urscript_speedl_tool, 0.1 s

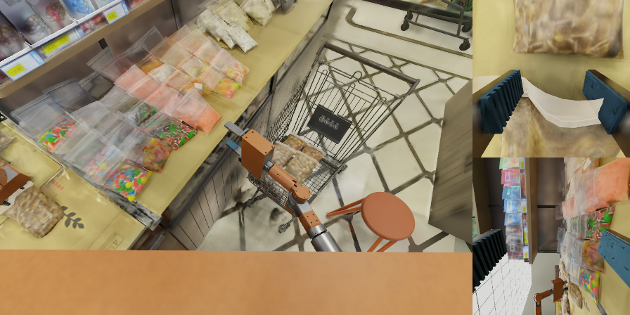R -21 588 453, -71 0 71, 0 100 1, 88. L -784 742 308, -39 89 24, 52 -1 86, 57. Base. Camera 802, 0 85 53, 100 0 0

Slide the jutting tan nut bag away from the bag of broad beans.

speedl(in_tool([0.000, 0.000, 0.000, 0.00, 0.00, 0.00]), a=5) # right
rq_move(0) # right
speedl(in_tool([0.045, -0.012, 0.035, 0.00, -0.45, 0.01]), a=5) # left
rq_move(93) # left
set_base([0.000, 0.000, 0.00])
